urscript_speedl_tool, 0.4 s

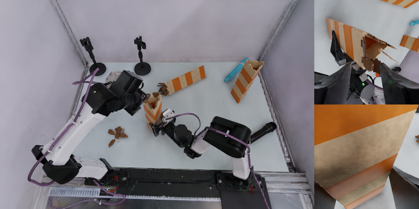R -40 867 459, -66 4 75, 75 -1 66, 73. L -89 644 422, 13 77 63, 65 -55 53, 44. Camera 963, -4 85 53, 100 4 0

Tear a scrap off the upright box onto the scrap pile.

speedl(in_tool([-0.001, 0.000, 0.000, 0.00, 0.00, 0.00]), a=5) # right
rq_move(56) # right
speedl(in_tool([-0.005, -0.030, 0.061, 0.10, 0.01, 0.00]), a=5) # left
rq_move(123) # left
